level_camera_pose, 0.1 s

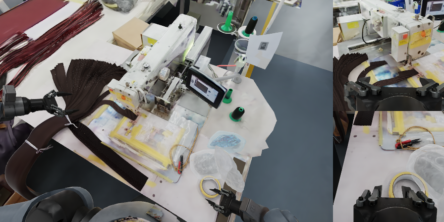R 191 830 45, -52 78 33, 53 -1 85, 42. L -426 652 426, 68 56 47, 56 1 -83, 103. Camera 862, 0 87 50, 100 0 0
R548708261448578533553499585042 L393663357568556547556501417103

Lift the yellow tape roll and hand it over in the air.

R547709262448579533553500585042
